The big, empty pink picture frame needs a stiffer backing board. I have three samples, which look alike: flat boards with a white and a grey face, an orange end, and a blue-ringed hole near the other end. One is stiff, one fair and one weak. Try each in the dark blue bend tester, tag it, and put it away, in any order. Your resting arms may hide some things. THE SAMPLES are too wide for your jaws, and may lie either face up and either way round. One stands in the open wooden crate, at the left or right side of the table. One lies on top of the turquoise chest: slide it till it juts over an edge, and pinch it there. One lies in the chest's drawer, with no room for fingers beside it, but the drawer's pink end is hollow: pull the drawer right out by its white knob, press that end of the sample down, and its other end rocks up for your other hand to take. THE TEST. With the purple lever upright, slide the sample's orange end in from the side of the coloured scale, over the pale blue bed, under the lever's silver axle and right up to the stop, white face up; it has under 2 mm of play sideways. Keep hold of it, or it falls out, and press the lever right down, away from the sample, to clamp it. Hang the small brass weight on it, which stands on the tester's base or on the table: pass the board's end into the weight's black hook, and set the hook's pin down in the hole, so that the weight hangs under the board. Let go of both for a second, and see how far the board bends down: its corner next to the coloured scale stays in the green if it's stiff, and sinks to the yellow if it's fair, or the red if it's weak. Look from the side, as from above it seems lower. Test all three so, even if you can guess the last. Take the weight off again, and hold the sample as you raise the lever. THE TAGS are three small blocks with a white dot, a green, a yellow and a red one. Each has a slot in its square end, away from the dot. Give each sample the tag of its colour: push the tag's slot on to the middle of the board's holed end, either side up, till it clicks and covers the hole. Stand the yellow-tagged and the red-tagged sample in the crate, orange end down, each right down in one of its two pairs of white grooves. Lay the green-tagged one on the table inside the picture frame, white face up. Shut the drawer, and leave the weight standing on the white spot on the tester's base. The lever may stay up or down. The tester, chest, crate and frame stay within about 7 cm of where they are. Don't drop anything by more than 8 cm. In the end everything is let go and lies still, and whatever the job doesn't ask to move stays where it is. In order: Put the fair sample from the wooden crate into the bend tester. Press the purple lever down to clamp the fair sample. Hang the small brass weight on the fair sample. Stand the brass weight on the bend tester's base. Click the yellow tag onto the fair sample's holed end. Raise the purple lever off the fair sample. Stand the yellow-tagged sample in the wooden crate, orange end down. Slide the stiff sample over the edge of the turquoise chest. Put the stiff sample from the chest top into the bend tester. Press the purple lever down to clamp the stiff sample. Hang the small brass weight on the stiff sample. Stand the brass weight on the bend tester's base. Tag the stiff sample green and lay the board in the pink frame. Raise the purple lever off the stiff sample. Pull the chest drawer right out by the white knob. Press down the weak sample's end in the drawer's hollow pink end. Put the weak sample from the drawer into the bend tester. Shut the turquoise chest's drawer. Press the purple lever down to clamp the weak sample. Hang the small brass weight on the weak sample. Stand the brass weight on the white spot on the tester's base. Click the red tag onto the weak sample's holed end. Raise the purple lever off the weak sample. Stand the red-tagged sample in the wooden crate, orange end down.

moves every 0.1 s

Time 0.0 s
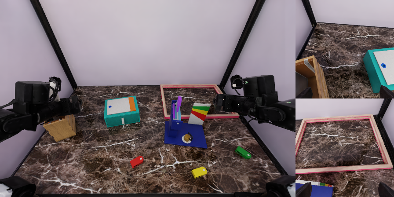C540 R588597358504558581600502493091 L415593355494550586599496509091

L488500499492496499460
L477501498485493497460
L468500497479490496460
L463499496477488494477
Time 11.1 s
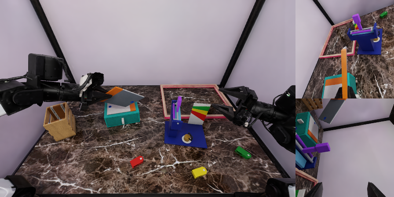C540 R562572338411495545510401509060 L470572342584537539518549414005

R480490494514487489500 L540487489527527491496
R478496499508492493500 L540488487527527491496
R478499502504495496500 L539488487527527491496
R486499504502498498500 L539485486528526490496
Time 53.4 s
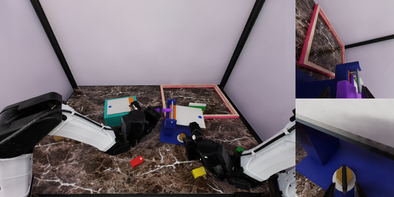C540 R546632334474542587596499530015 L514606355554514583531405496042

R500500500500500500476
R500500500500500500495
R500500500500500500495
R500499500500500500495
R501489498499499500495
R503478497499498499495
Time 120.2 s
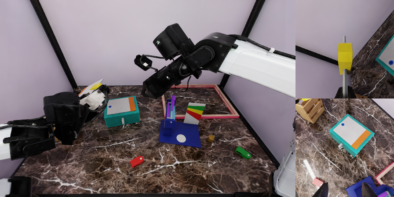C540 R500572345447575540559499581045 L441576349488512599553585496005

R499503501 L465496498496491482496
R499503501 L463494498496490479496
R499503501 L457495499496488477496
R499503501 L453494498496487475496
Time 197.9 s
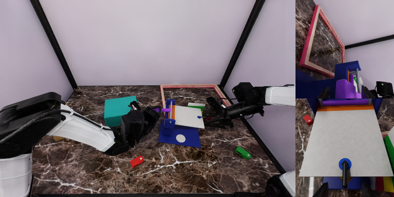C540 R565614345421560513519503598045 L513606355554514583531405496042

R498495501503500497500
R498494501504500497500
R498494501504499498500
R499496501503499499500
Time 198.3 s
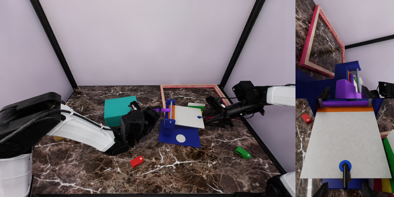C540 R565613345423562515519500598045 L513606355554514583531405496042

hold
hold
hold
R500500501500500500460
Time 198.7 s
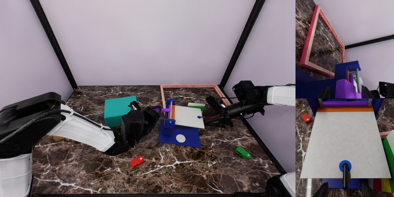C540 R565612345423562515519499598038 L513606355554514583531405496042

R500500501500500500460
R500500501500500500470
R500500501500500500495
R500500501500500500495
R500500501500500500495
R500497501501500505495
R501493500502500510495
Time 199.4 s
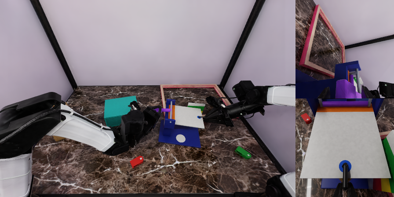C540 R565612345423562515519499598006 L513606355554514583531405496042

R500486500502500509495
R498480499501499508495
R498482498501499507495
R498482498501499506495
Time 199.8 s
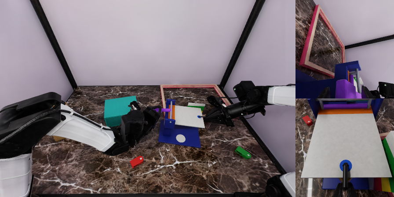C540 R565612344422560515519501598006 L513606355554514583531405496042

R498483500502499506495
R498483501503499506495
R498483501503499506495
R498483501503499506495
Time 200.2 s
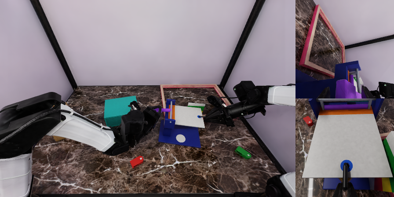C540 R565611344421560514519501598006 L513606355554514583531405496042

R498484501503499506495
R498487501503499505495
R499492501502500503495
R499497500
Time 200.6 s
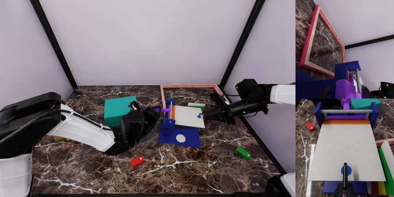C540 R564607344418555515518499598006 L513606355554514583531405496042

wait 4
R511504496498505500495
R521507491498509500495
R531509489498514500495
R534513486498516500495
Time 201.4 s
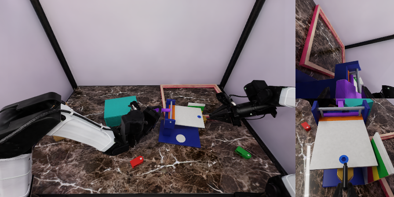C540 R571606343420555524527498596006 L513606355554514583531405496042

R528525487497517499495
R522537487497518499495
R517546486496519499495
R517549488497521499495
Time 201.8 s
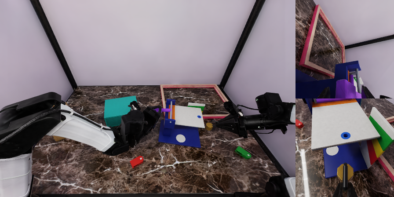C540 R577614337424554536543500590006 L513606355554514583531405496042

R519545494498521497495
R519540498499521496495
R518535501500518496495
R515527503500515496495
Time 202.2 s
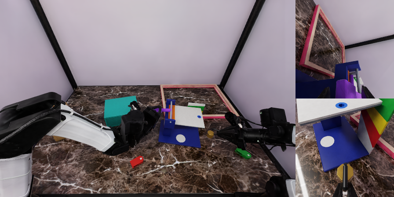C540 R580624334430554547556501583006 L513606355554514583531405496042

R514524504499512496495
R512522504499510496495
R512523502499509496495
R510525500497509497495
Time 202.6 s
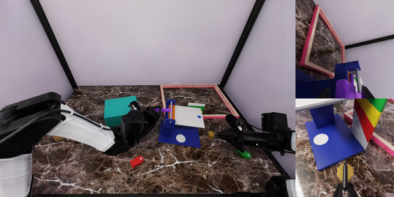C540 R582627334433553552561499579006 L513606355554514583531405496042

R509524499497508497495
R508523501497507497495
R508523501497505497495
R507524502498505497495
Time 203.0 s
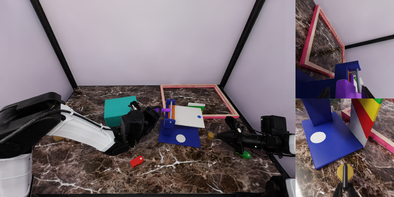C540 R582630335434552554563500577006 L513606355554514583531405496042

R507521501497504497495
R505518499498504497495
R505514499498504496495
R505513499498504497495
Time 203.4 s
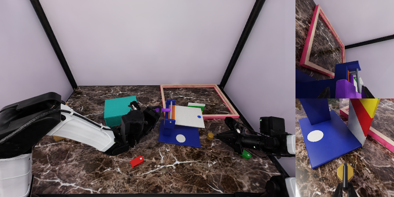C540 R583631335434552555564499577006 L513606355554514583531405496042

R505514497497504497495
R505514497496504497495
R504514496496503497495
R504509498497503498495
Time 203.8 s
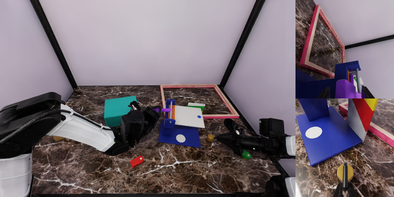C540 R583634334436554555565499576006 L513606355554514583531405496042

R503505500
R501502501
R501500501
hold
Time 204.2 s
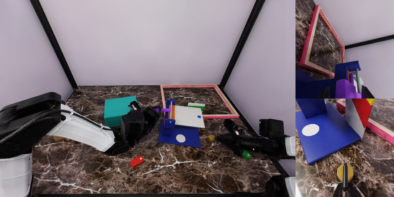C540 R584635335438555556566499575006 L513606355554514583531405496042

hold
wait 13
R499499500500499500535 L499505498498501494500
R499499500500499500535 L498509497497502487500
R506490496501499500530 L498506497496501480500
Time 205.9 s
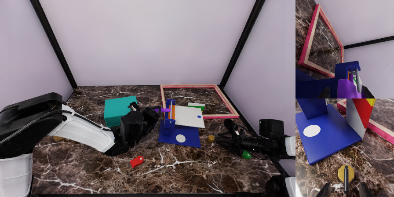C540 R584635334437555555566500575039 L513607355554513583526404498042

R515481492502499499500 L500501499496501475500
R524479488500501496500 L501491500497501471500
R527481486497500492500 L501487500497501470500
R526493479488501488518 L500488499498502477500
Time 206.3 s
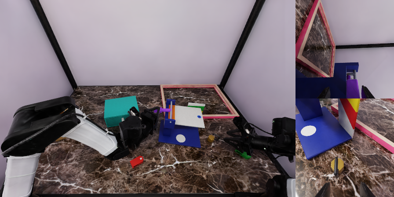C540 R592628333441555559569496572043 L513608355555504583504400502042

R526503474481502485518 L500489499499502484500
R528508472477504482512 L500491499500502490500
R532510472476505479500 L500494499501502494500
R534511472475506477500 L500497498501502497500
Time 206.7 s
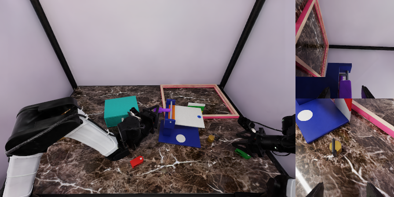C540 R599628327452571552572498570057 L513605355555499583494400502042

R536511473475506477500 L501499498
R528509478480505481500
R527509479482505483500
R525509480483504485500
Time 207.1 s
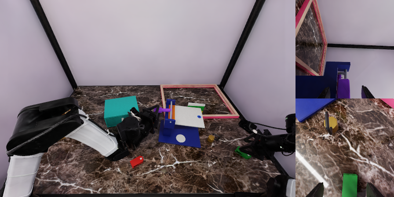C540 R605630322464584540574499567057 L514605355557498582493400502042

R525507483484504485500
R524505486486504486500
R520507489488503488500
R515508490490503491500
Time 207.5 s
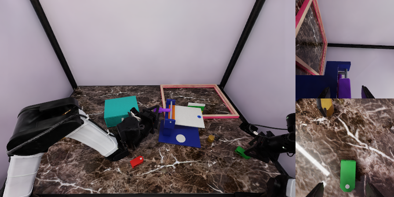C540 R610632319473591533576499565057 L514605355557498582493400502042

R513509492492502492500
R512509494493502493500
R511511494493502493500
R510510495494502494500
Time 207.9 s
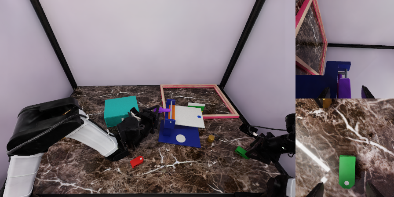C540 R611633318476592530576499565057 L514605355557498582493400502042

R508508496495502494500
R507507495495502495500
R505506495495502496500
R505506494495502496500
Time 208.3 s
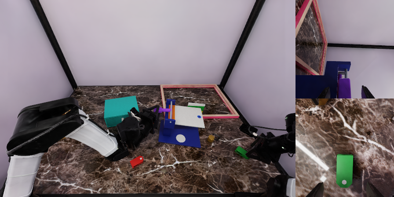C540 R612634318478593529576498565057 L514605355557498582493400502042

R505506494495502497500
R504505495496501497500
R502504496497501498500
R501503498
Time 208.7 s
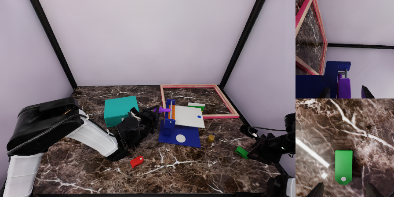C540 R614635317481595526577498563057 L514605355557498582493400502042

R499502499
hold
hold
hold
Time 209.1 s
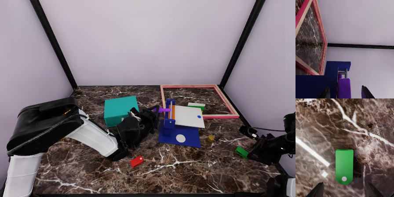C540 R614635317481595526577498563057 L514605355557498582493400502042

hold
R498505501
R498510501
R498511501
R499511502
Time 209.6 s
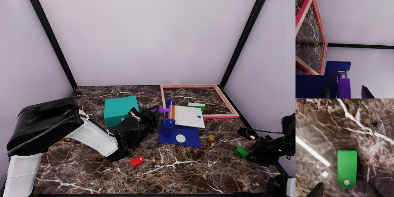C540 R613638316481595525577499563057 L514605355557498582493400502042

R500508504
R500508504
R500506504
R500505503
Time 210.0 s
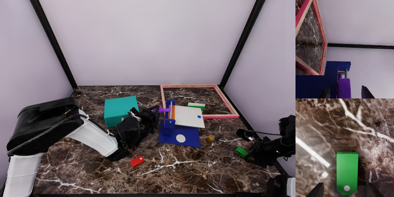C540 R613641316481595525577499563057 L514605355557498582493400502042

R500505503
R500506502
R500506502
R500504502
